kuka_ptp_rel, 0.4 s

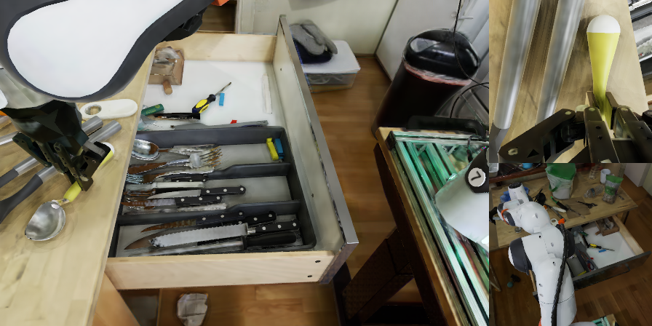R joints -5 40 14 -81 -10 120 -65, 721 65 237, 0 0 -100, -97 26 0, 14. Camera 496 359 630, -4 -66 -75, -100 -1 6

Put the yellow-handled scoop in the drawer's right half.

PTP_REL {A1 -1.36, A2 -4.14, A3 0.39, A4 0.00, A5 1.00, A6 -4.08, A7 -1.14}
GRIP(0.0)
